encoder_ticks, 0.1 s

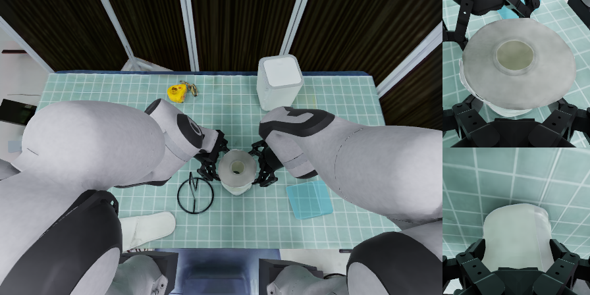R joints 31 4 -19 -152 61 138 -8, 363 -91 74, -11 55 -83, -98 -20 0, 85. L joints -28 9 6 -146 -65 137 96, 366 -2 81, -18 -59 -79, -96 29 0, 85. Camera 122 0 862, 37 2 -93, 6 -100 1
2402,2097,1829,315,2737,3623,1960,85,1734,2152,2116,392,1303,3602,3142,85

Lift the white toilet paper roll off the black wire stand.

2406,2122,1834,332,2758,3624,1948,85,1726,2177,2108,405,1285,3622,3152,85
